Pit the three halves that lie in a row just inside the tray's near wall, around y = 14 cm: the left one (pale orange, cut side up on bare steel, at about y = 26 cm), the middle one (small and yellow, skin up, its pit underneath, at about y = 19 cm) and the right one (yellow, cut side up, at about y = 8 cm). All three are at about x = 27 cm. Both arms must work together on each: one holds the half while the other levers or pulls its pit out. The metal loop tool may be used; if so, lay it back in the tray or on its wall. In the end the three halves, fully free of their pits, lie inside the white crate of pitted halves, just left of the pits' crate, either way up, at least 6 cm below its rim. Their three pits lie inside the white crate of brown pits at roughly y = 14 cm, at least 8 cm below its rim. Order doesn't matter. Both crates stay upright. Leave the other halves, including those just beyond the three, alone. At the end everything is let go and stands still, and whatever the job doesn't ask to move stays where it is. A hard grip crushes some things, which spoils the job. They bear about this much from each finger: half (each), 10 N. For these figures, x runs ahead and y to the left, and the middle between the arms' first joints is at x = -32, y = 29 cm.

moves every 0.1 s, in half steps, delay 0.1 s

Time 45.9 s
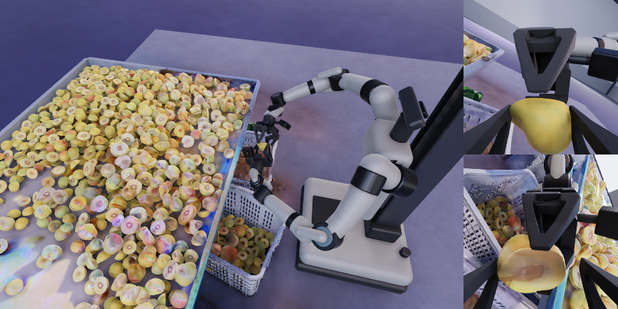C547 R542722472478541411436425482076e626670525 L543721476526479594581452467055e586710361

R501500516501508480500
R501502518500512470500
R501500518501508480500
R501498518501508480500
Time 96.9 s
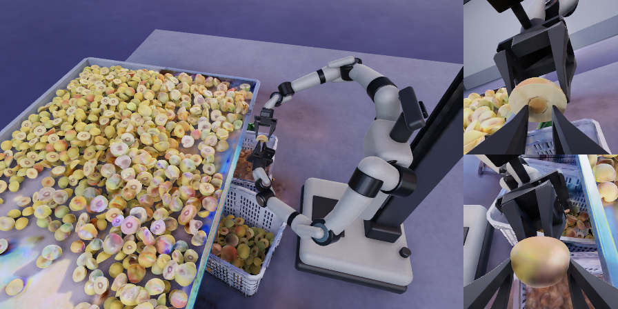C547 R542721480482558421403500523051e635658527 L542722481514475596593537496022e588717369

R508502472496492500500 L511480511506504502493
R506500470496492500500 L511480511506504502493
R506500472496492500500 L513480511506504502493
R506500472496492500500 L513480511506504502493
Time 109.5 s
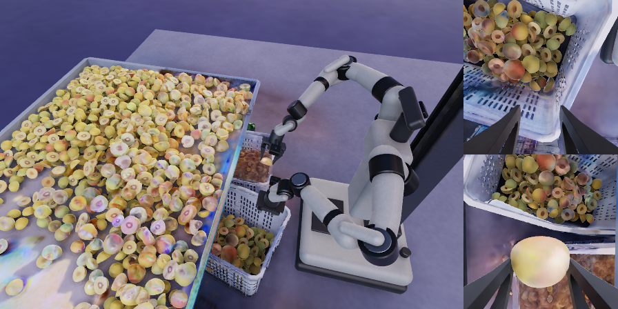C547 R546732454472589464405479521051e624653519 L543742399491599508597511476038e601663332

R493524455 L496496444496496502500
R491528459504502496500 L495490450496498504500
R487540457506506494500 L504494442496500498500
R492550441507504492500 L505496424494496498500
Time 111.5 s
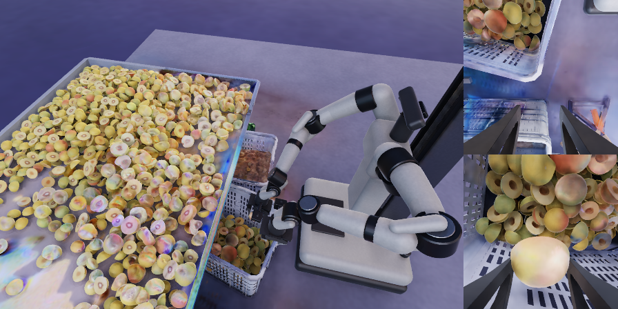C547 R534784419479596484405484528051e593693479 L544726363497600501597503477038e623642329

R499542480 L501482486
R501544480 L501482486502498498500
R493558480 L501478482
R495568480 L499474478500498498500
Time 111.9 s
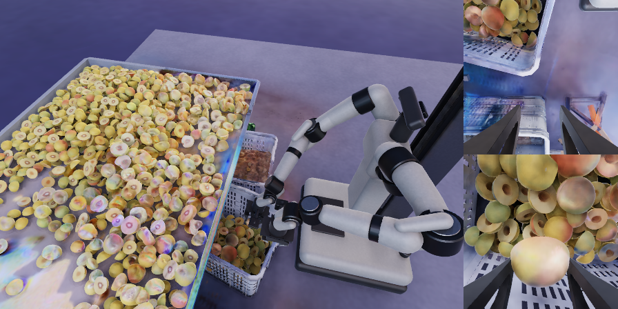C547 R532794417479596484405484527051e594698472 L544723360498600501597502477038e625641330

R503546478 L501482484
R502532474 L501486490
R497530478 L501486490
R499530482 L499484488
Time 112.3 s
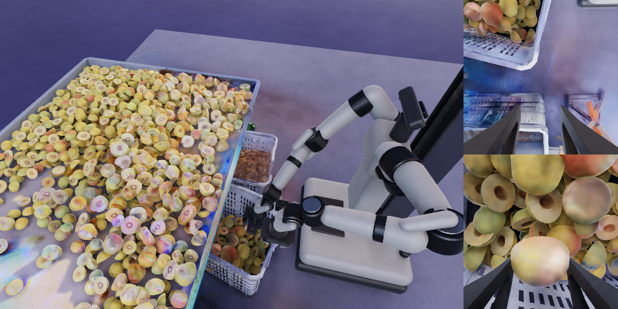C547 R530804416479596484405484527051e595702463 L544720358499600500597501477038e626639330

R505528482 L501488490500498498500
R505522482 L503492492
R505516484 L500492494
R507514484 L500492496
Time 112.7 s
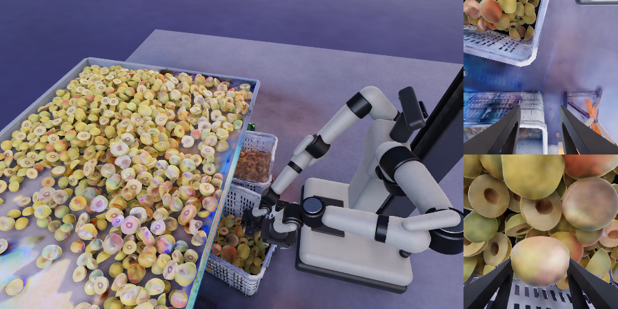C547 R529809415479596484405483528051e595703456 L544718356500600500597500477038e627639330

R507512486 L500492494
R507512486e502514494 L500492496
R507512486e506520502 L500494494
R509514489 L500494496
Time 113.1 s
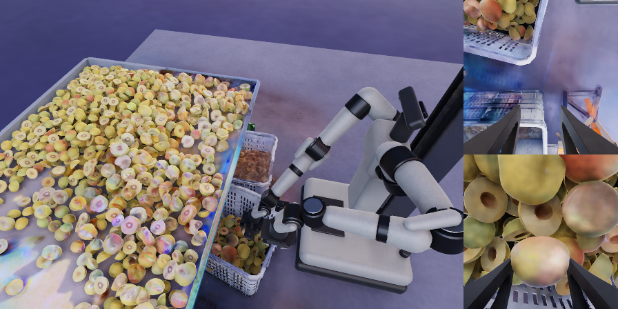C547 R528811413478596483405483527051e595704453 L544717355500600500597500477038e627639330

R510514499 L500494496
R510510497 L500494498
R508504495 L500496498
R507500492
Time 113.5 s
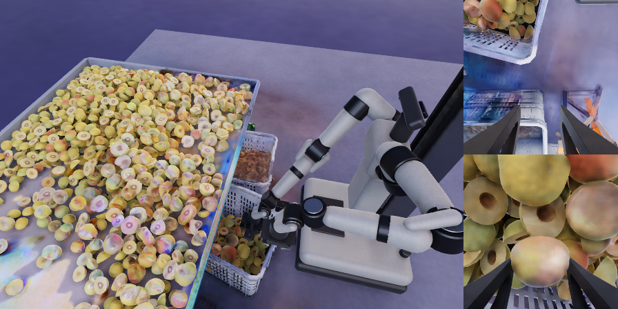C547 R528813414479596483405484527051e596707453 L544717355500600500597500477038e628638330

R506500494
R504500494
R502500496
R502498496
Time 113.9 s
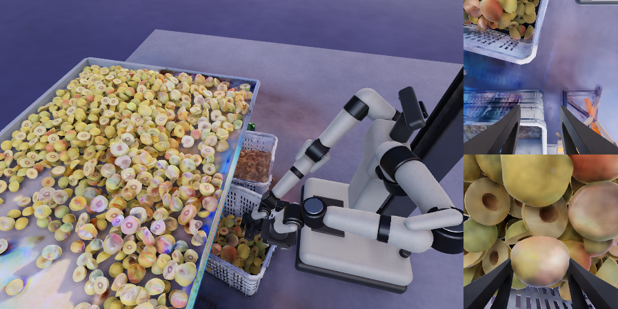C547 R528813413479596483405485528051e596707453 L544716355500600500597500477038e628638330

R502498494
hold
hold
hold
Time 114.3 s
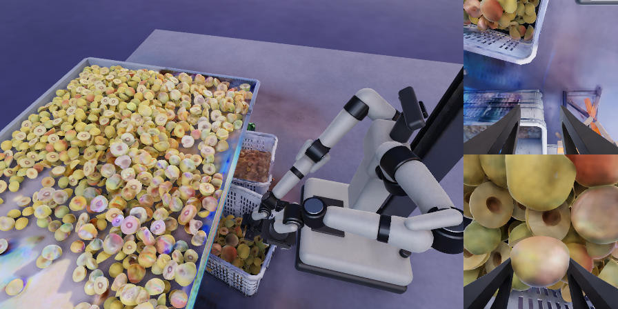C547 R529813412480596483405485528051e596707453 L544716355500600500597500477038e628638330

hold
R500500502500500500516
R500500502500500500516
R507458509500500500509
R515418515
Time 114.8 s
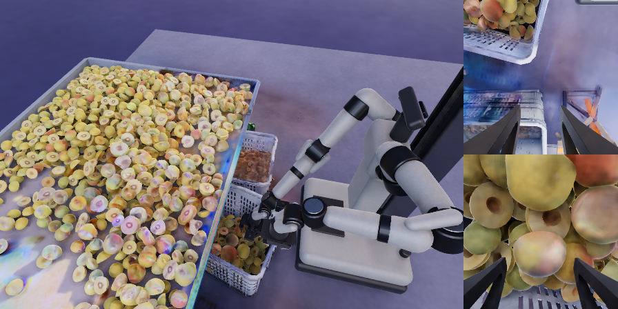C547 R530812411481596482405486528065e596706455 L544716355500600500597500477038e628638330

R512388535e493474634
R520390555506500500500e495470632
R524406562506504498500e499464608
R519412551506502500500
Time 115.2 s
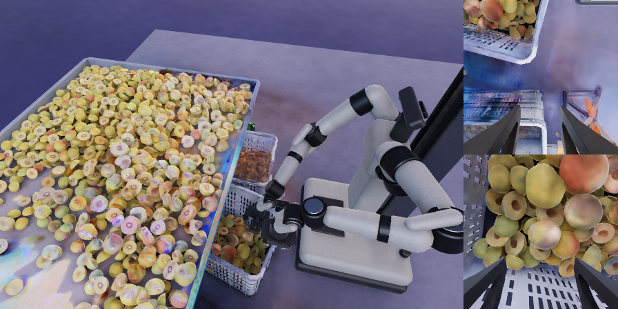C547 R534792412481596481405487527066e594700472 L544716355500600500597500478038e628638330

R512406537
R514402529
R512404533
R512404535
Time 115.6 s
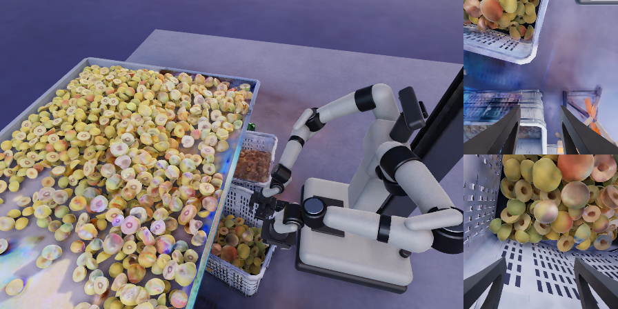C547 R539773418482597482404487526066e594691485 L544716355500600500597500478038e628638330

R514404531
R514404529
R505444520
R499484514
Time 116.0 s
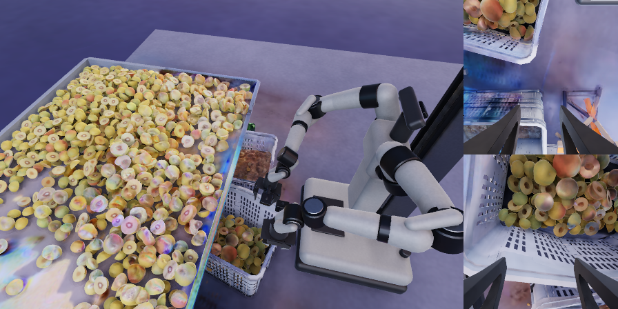C547 R542754422481596482405486527066e595682492 L544716355500600500597500478038e628638330

R501504508
R503506508
R503506508
R503506508
R502504506
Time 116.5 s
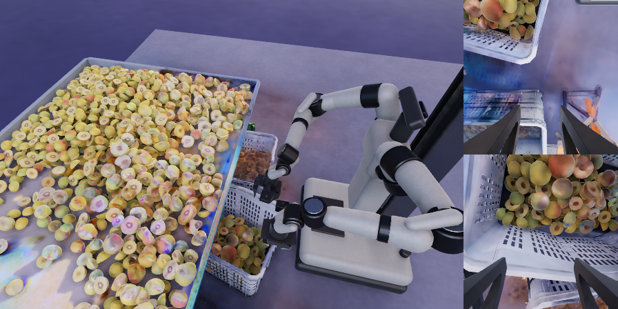C547 R541752423480596483405485527066e595680493 L544716355500600500597500478038e628638330

hold
hold
hold
hold
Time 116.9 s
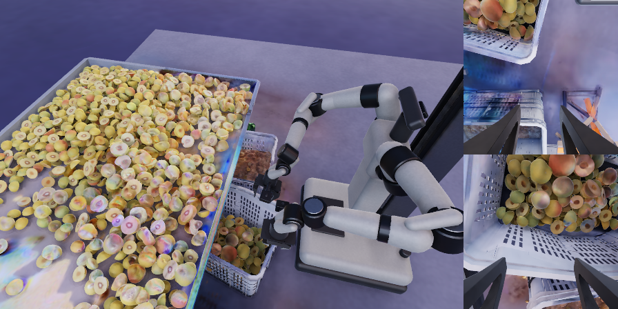C547 R542752423480597483405485527066e595680493 L544716355500600500597500478038e628638330

hold
hold
hold
hold
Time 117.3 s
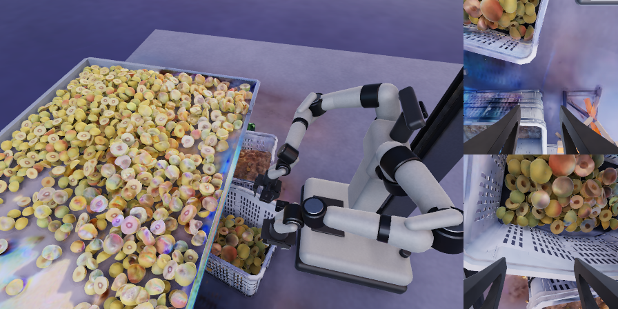C547 R542752423480597483405485527066e595680493 L544716355500600500597500478038e628638330

hold
hold
hold
hold
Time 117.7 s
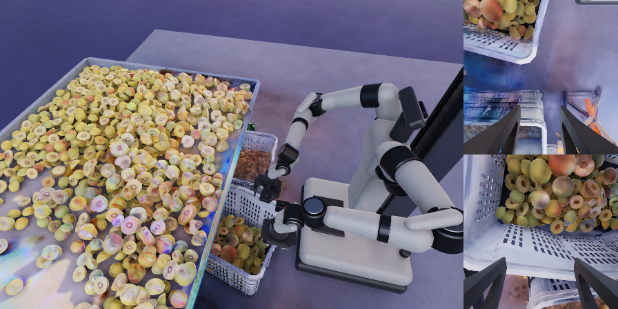C547 R541752423480597483405485527066e595680493 L544716355500600500597500478038e628638330

done
